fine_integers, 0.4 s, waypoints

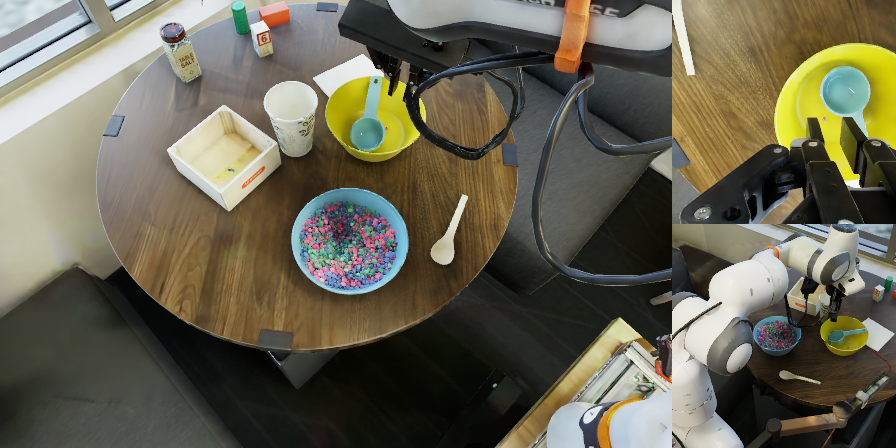R 561 -40 186, 4 0 -100, 92 38 4, 20. Camera 264 332 666, 35 -30 -89, -64 -77 0
56069,-4047,18552,17305,25850,398,1972

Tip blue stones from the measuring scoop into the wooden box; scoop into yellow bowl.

56109,-4064,18582,17273,25873,450,2002
